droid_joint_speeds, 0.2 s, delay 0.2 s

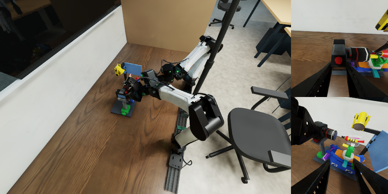R joints 44 69 24 29 23 -5, 309 -45 186, 91 32 -25, 37 -91 20, 53. L joints -39 79 54 -15 -34 -25, 360 87 205, 85 5 -53, 5 -100 0, 33. Camera 117 508 782, 19 -59 -79, -95 -31 0

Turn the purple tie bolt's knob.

[0.00, 0.00, 0.00, 0.00, 0.00, 0.00, 0.44, -0.01, -0.01, -0.01, 0.01, 0.02, 0.02, 0.55]
